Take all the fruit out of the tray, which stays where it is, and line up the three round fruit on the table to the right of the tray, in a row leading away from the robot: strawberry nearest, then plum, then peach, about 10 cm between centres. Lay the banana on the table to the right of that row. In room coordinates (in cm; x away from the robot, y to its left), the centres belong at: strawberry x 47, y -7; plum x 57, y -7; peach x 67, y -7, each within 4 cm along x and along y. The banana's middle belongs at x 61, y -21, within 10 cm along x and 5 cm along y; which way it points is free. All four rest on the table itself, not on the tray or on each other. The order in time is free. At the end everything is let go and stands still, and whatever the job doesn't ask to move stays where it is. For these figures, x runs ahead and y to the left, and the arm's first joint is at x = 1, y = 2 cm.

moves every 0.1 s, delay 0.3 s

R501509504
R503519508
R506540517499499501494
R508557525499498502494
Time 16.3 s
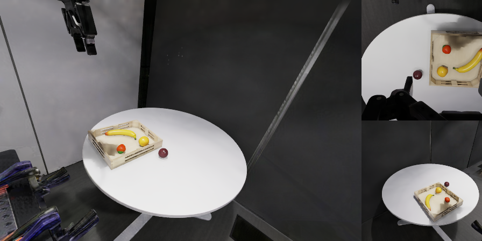C526 R437518360516599507427507569088e363442254

R510573533498497504500
R511582537497497505500
R512586540497497506500
R513588541497497506500
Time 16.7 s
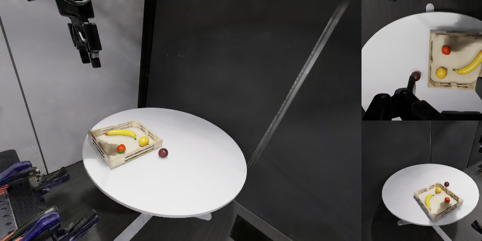C526 R438530365515599507426506567082e369440261

R515588542496496506500
R516587542496496505500
R518586544496496505500
R519587545497496505500
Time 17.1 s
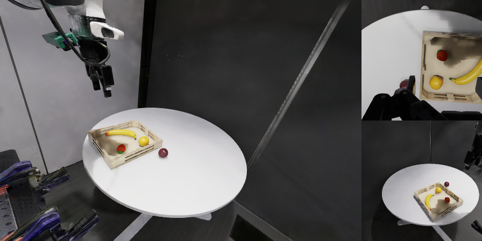C526 R440552373509599505424504565082e381436276

R519588544497497505500
R518590543497497505500
R517588538498498504500
R516586534499499503500
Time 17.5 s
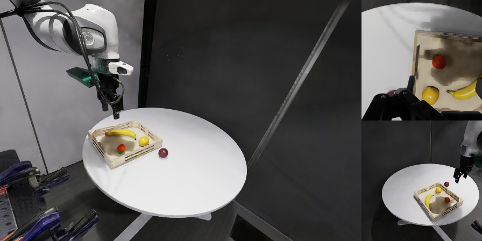C526 R443580383503600502420502560082e400441300

R514570526
R512554519
R509532515
R508514512
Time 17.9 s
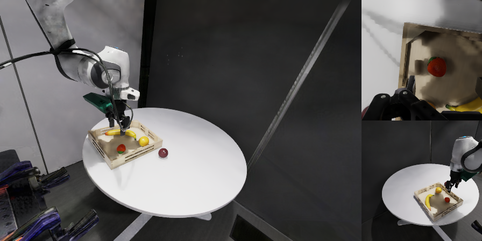C526 R446604391498600500419499558082e414452317

R507503510
R506499508
R506499506
R505499504
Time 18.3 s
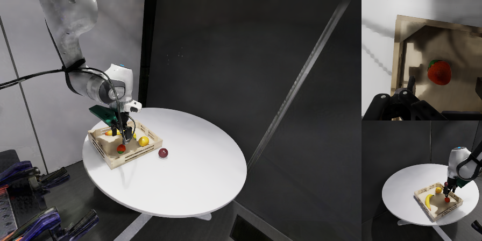C526 R447613393497600500419498558082e419459324

R504500503
R503501502
R501501501
hold
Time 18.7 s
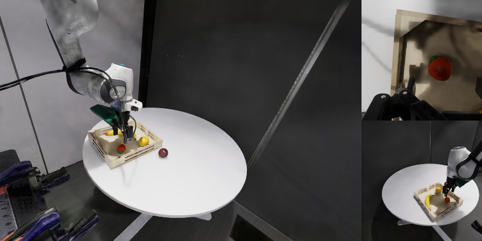C526 R448612394499600500419499559082e419459324

hold
hold
hold
R500511502
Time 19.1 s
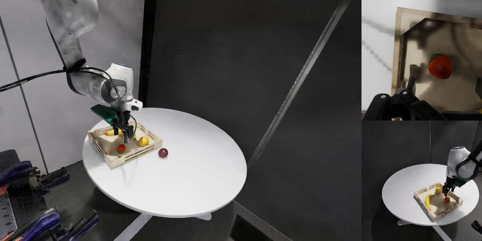C526 R448612394499600500419499559082e419460325

R499522503
R499538503
R499549503
R500546503
R501537504
R502522504
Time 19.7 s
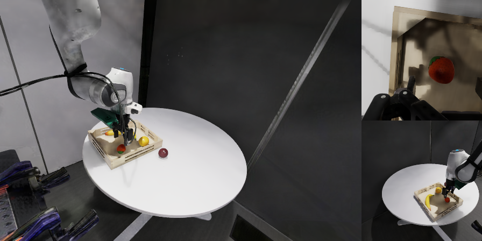C526 R448620394499600500419500559082e421464328

R502509505
R502501504
R502497503
R501497502
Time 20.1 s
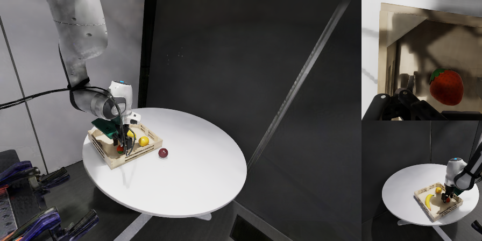C526 R447630394499600499419499559082e423471333

R500498501
R500498500500500500460
R500498500500500500460
R500498500500500500460
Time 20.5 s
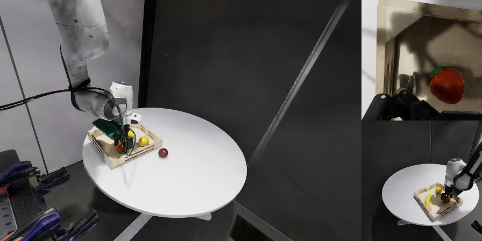C526 R448629395499600500419499559082e423471333

R500498499500500500460
R500498499500500500460
R500498499500500500460
R499499499500500500460
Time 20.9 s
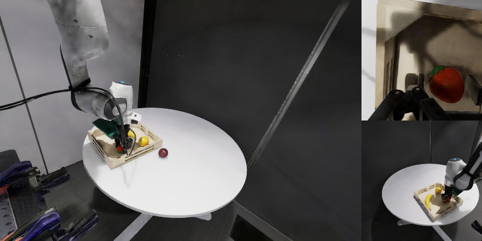C526 R448629395499600500419499559049e423471333

R499499499500500500460
R499499499500500500460
hold
hold
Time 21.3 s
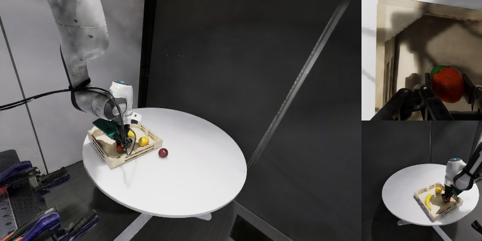C526 R448629395499600500419499559044e423471333

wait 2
R499488499
R499478499
R501456495
R501439491
R511437469
R521441449
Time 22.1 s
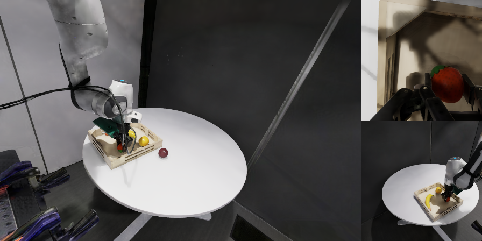C526 R449625396501600501419500559044e422468331

R533460428498500502490
R539477415498499503490
R539498413498498504490
R539513416499498504490
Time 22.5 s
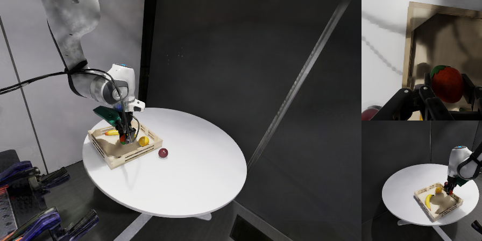C526 R456609388503600501420501560044e420458321

R531536436501498503490
R524555452502498502490
R512561475502497502490
R504562491501497502490
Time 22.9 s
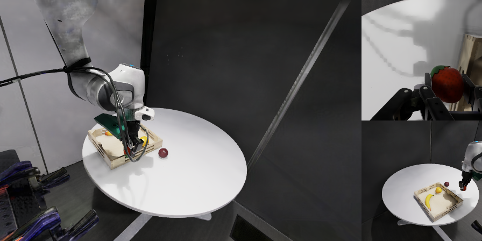C526 R468608365501600498420502560043e423453311

R502550502501497501490
R505537507501497501490
R508523508501497500490
R509514507501497500490
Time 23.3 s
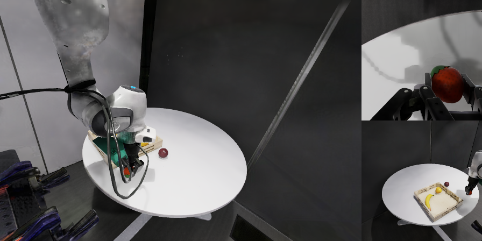C526 R470624354499600499421500561043e432460313

R509509505501497499490
R508507504500497499490
R507507503500497500490
R506507503
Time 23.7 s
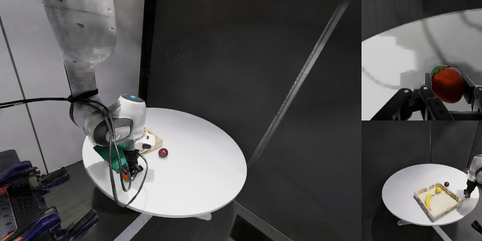C526 R471628355499600499421500561043e435464315

R505507503
R503506501
R502504500
hold
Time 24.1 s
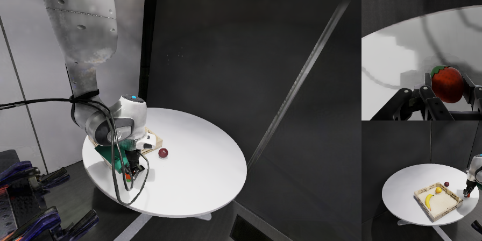C526 R472629356500600500420500560043e435465316

hold
R499498500
R499498499
R499498499
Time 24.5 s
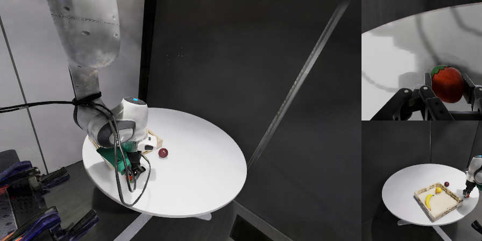C526 R472630356500600499419500558043e437467317

R499498499
R499498499
R498498500
R498498500
R498498500
R498498501
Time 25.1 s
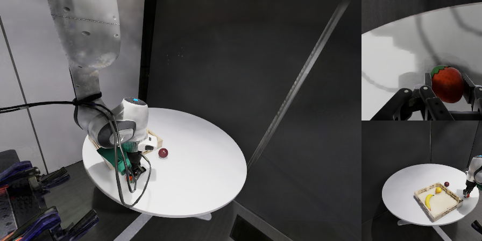C526 R473630356500600499419500559043e437467317

R498498500
R498498500
R498498499
R499498499
R499498499
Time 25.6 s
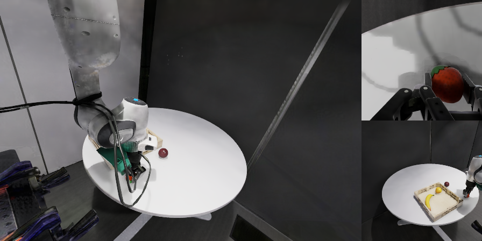C526 R472630356499600500419500559043e437467316

R498499498
R498499498
R498500498500500500522
R499500499500500500522
R500500500500500500522
R501500500500500500515
R501500500500500500506
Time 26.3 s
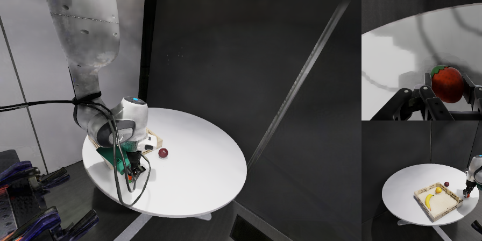C526 R472630356499600500419500559050e436466316

hold
hold
hold
hold
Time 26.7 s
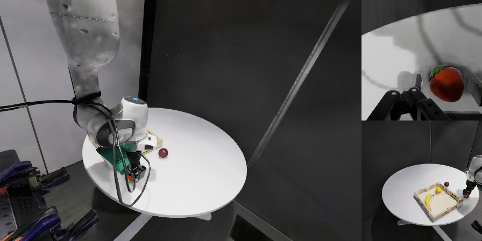C526 R472630356499600500419500559065e436466316

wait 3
R500492501
R500483501
R501464502500500500523
R502448503500500500523
R511441515500500499519
R519440526500500499510
R530456542
R539473556
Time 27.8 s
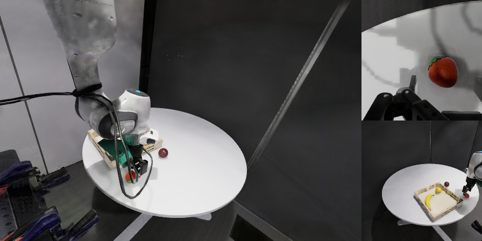C526 R474619358499600500419499559087e432460312

R546493565
R550508571
R548522570
R546531567
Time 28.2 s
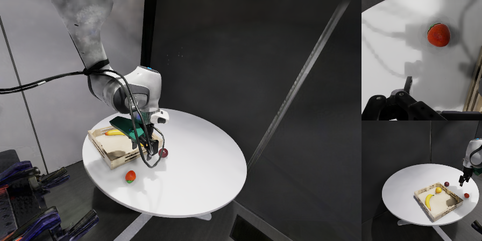C526 R481605368500600500419500558088e428456310

R538533555
R532531543
R522525529
R515518518
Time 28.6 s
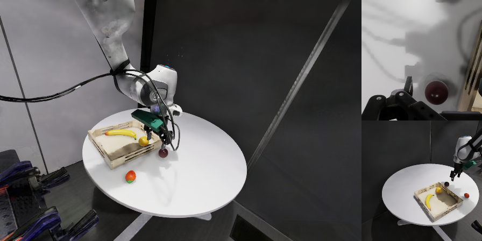C526 R493605385499600500418499558088e434464316

R510513511
R507510508
R506509507
R505509506
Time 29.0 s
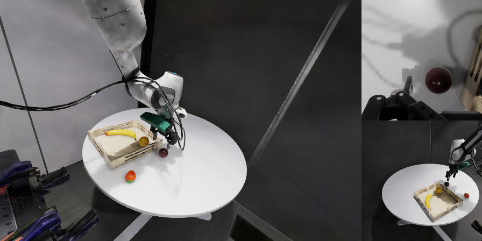C526 R498610393498600501418498558088e438472321

R505509505
R504507503
R503504501
R502501500
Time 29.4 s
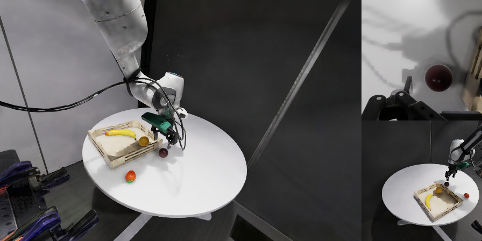C526 R499611394499600500418499558088e439473322

R501499499
R501498498
R500498498
R499498498
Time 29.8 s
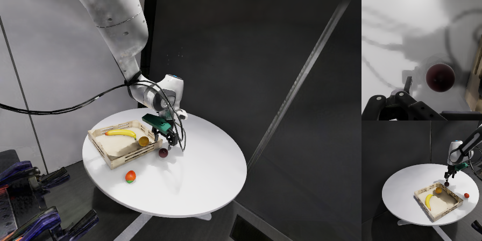C526 R500613395499600500419500559088e439475323

R499498498
R499498498
R499498499
R499498499
R499498499
R499498499
R499498499
R499498499
R499499499
R498500499
R498500498
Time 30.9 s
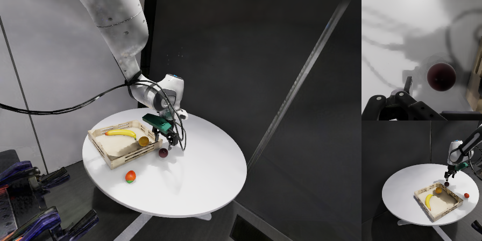C526 R500612394500600500419500559088e439475323

R498500498
R498500499
hold
R502510504
R504520508500501498500
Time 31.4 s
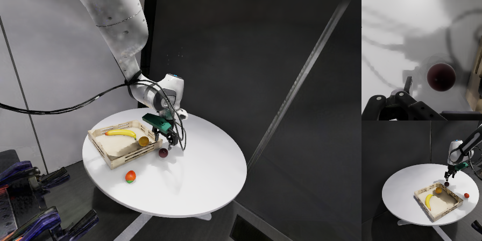C526 R500612394499600499419500559088e439475323

R505532512
R507542516
R511543518501500498500
R515540519501499498500
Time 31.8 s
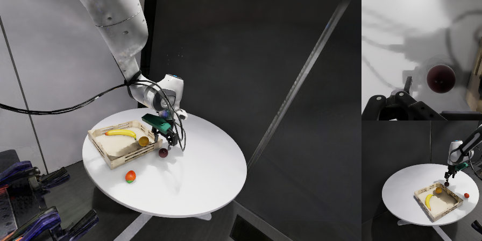C526 R498614394499600498419500559088e439477324

R517534518
R518529518
R517525517
R516523516
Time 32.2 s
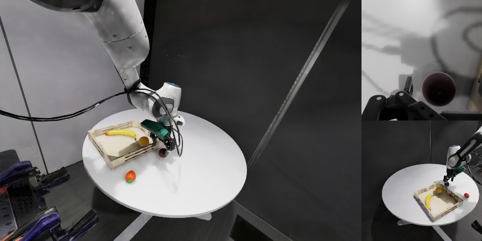C526 R498623396498600498419500559088e441483326

R513518513502499498500
R511513509
R510510508
R509508507
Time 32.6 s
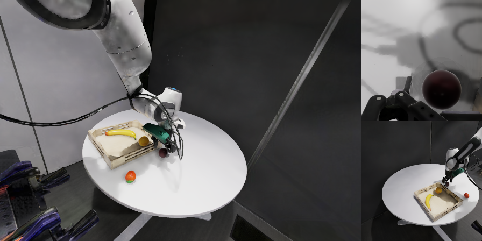C526 R500628398498600498419499559088e442487328

R509508507
R509508507
R509508507
R509508507
R508508507
R507507505
R504505504
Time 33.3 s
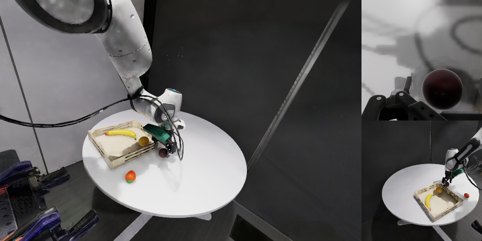C526 R500628398498600498419499559088e443489328

R502502502
hold
R500498500
R499498499
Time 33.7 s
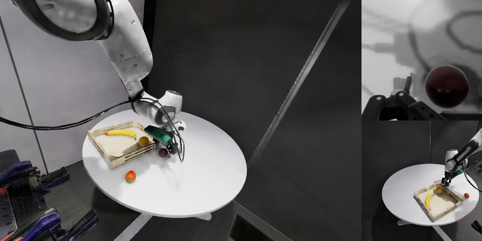C526 R502630400499600499419500559088e443491329

R499498499
R499498498
R498498499
R498498499
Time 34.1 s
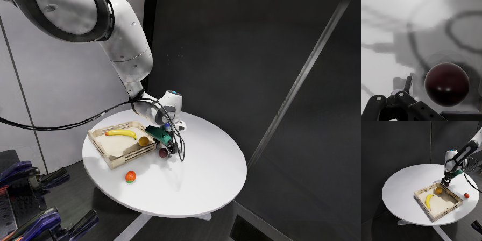C526 R502630400500600500419500558088e443491329

R498498499
R498498499
R498498499
R498498499
R498499499
R498499499
R498499499
R498499499
R498499498500501501460
R498499498500501501460
R498500498500501501460
R499500499500500500460
R499500499500500500460
R500500499500500500460
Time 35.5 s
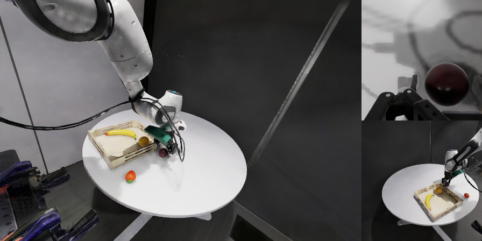C526 R502630400500600500419500558070e443491329

R500500500500500500460
R501500500500500500460
R501500500500500500460
hold
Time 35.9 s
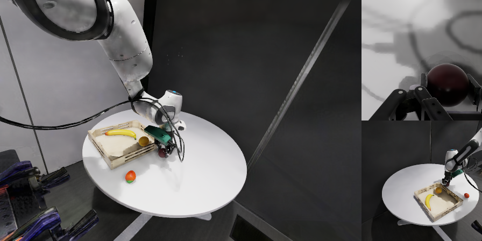C526 R502630400499600500419500559054e443490329

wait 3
R497489496
R492478491501501501490
R489466486
R486457482500500502490
R478464468
R470475455500499500490
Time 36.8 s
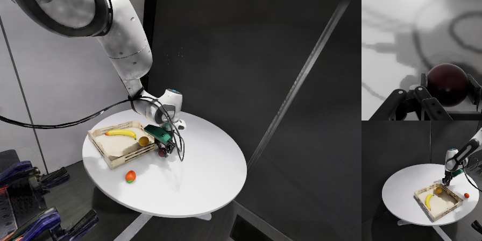C526 R501628399499600500419500559054e442488328

R461496442
R456511436
R465525449
R476532466
